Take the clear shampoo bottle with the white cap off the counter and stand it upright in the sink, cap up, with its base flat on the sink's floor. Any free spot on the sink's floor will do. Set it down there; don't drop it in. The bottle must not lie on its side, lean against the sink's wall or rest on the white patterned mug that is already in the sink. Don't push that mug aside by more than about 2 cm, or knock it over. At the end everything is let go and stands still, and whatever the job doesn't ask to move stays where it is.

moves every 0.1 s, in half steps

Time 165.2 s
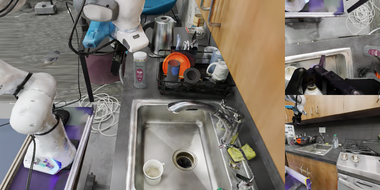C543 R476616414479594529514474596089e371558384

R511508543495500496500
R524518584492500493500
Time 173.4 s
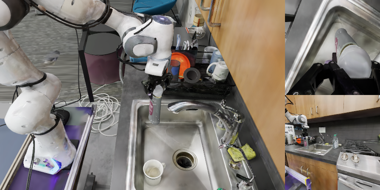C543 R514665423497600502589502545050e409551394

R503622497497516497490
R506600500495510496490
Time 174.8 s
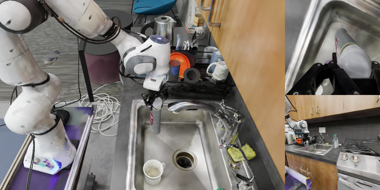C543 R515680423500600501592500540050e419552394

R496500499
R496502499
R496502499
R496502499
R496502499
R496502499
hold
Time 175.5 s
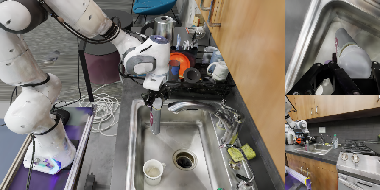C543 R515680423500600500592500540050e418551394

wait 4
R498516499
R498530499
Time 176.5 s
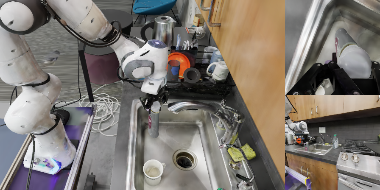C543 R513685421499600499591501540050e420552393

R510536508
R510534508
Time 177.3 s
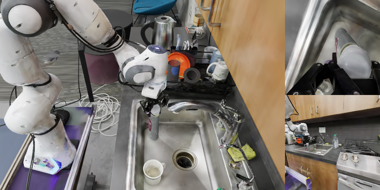C543 R513690421500600499592501540050e425553393

R509512505
R507508505
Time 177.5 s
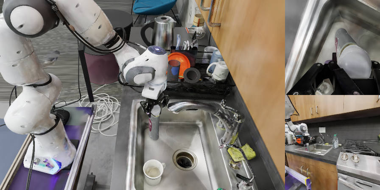C543 R514690422500600500592500540050e426553392

R505504504
R503504503
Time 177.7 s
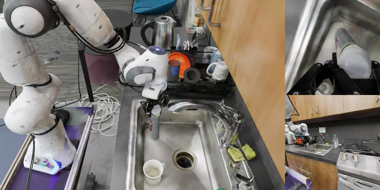C543 R514690422500600500592500540050e426553392

R501504503
hold
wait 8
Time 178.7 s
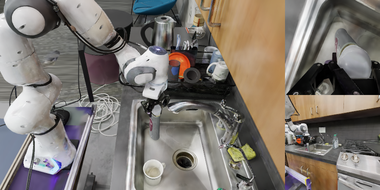C543 R514690422500600500592500540050e426553392

R497502501499498502540
R498502499499498502540
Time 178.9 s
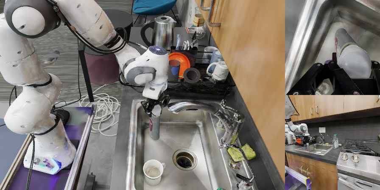C543 R514691422500600500592500540053e427553392

R498502499499498502540
R498500499499498502532
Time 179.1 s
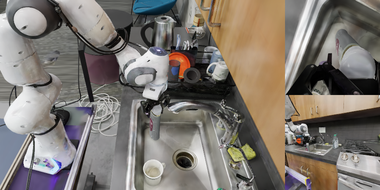C543 R514692422499600500592501540070e428553392

R501494498498500499523
R501492496498500499514
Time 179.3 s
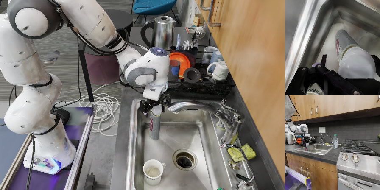C543 R514692423499600501591501541087e428553392

R500490496498500499505
R497492497
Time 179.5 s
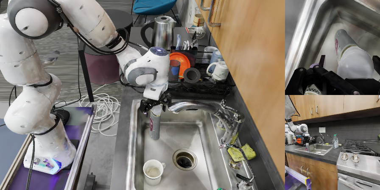C543 R515692423499600501591501541089e428553392

R495494496
R495494496
R495494496
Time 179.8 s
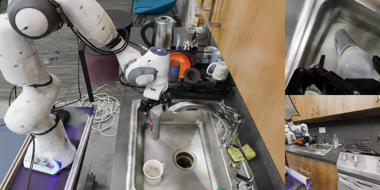C543 R515691423499600500591501541089e428553392

R495494496
R495496496
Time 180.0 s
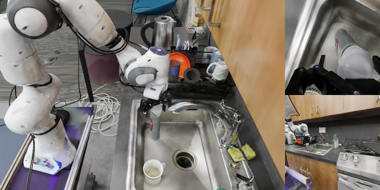C543 R515691422499600500591501541089e428553392

R497496497
R496450499
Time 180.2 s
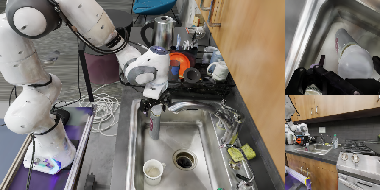C543 R514690422499600500591501541089e426553392

R498404499
R501360503
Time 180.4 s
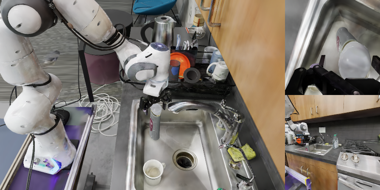C543 R514685421498600498592503539089e422552393

R502332505
R499374508503496497500
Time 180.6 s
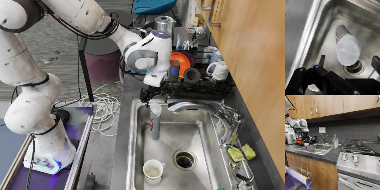C543 R515672421499600497592502539089e414551394

R496426509505496498500
R494476511506496500500
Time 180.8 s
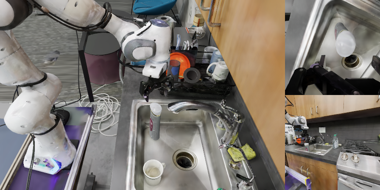C543 R515665421501600496592501539089e409551395

R496504509507496503500
R498514510509496504500
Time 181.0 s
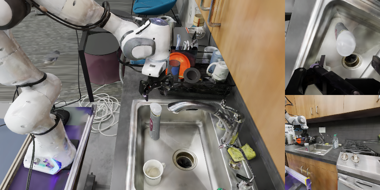C543 R514665421500600496592501539089e408551395

R498514510509494504500
R501512509507496503500
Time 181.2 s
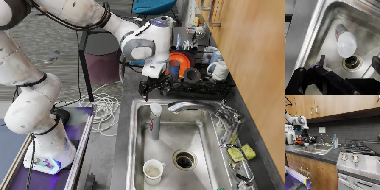C543 R514665421499600498592501540089e408551395

R503508508
R506506507
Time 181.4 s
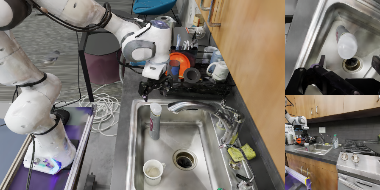C543 R513666422498600499592502540089e409551395

R506502507
R507500505
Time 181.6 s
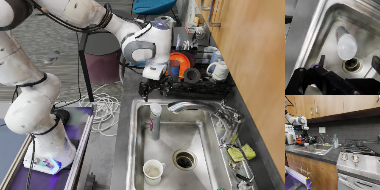C543 R514667422498600500591502540089e409551394

R507498503
R506496502
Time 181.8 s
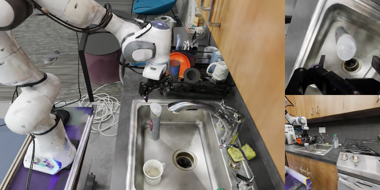C543 R514667422499600500591501541089e409551394

R504498501
hold
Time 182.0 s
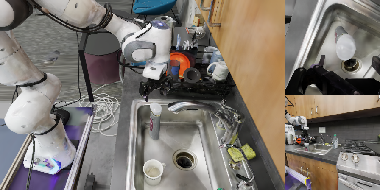C543 R514666422499600500591501541089e409551394

hold
hold
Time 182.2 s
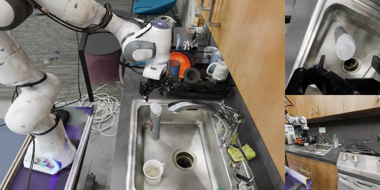C543 R514666422499600500591501541089e410551394

hold
hold
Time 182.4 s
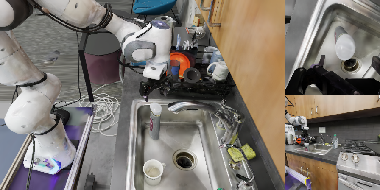C543 R514666422499600500591501541089e410551394

hold
hold
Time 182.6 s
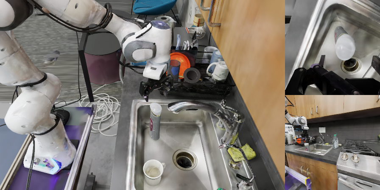C543 R514666422499600500591501541089e410551394

hold
hold
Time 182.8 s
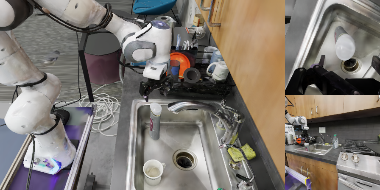C543 R514666422499600500591501541089e410551394

hold
hold
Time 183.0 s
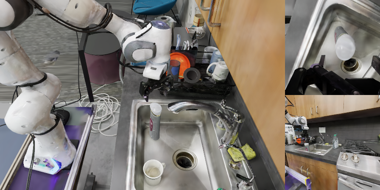C543 R514666422499600500591501541089e410551394

done
